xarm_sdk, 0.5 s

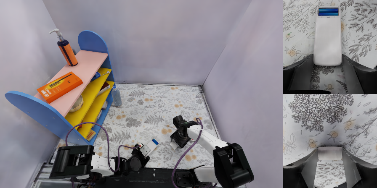R 201 -230 18, 10 -12 -99, -77 -64 1, 46. L 130 -17 21, 65 -62 -43, -69 -72 -1, 54. Camera -75 8 859, 64 1 -77, 4 -100 1
right.set_servo_cartesian([200.6, -230.0, 18.3, 179.7, -9.0, -50.1])
right.set_gripper_position(463)
left.set_servo_cartesian([130.2, -17.5, 20.7, -178.0, -64.3, -45.7])
left.set_gripper_position(545)

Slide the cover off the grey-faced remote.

right.set_servo_cartesian([199.8, -230.6, 17.6, 179.5, -9.1, -50.0])
right.set_gripper_position(626)
left.set_servo_cartesian([130.6, -17.6, 21.4, -177.9, -64.2, -45.8])
left.set_gripper_position(787)
